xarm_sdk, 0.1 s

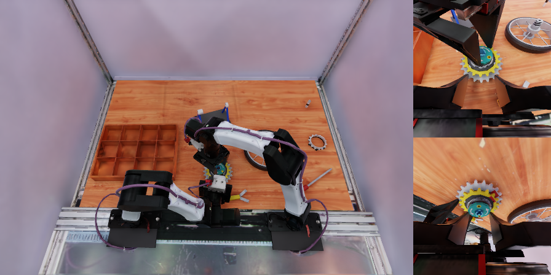R 197 -17 66, -1 1 -100, 79 -61 -1, 53. L 142 -9 35, 96 -13 -25, -14 -99 -2, 69. Camera -181 8 936, 51 3 -86, 2 -100 -2
right.set_servo_cartesian([197.0, -16.7, 66.0, -179.4, 0.0, 52.4])
right.set_gripper_position(512)
left.set_servo_cartesian([141.9, -8.7, 35.3, -175.6, -75.5, -12.1])
left.set_gripper_position(660)

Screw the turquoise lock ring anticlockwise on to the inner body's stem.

right.set_gripper_position(671)
left.set_gripper_position(801)
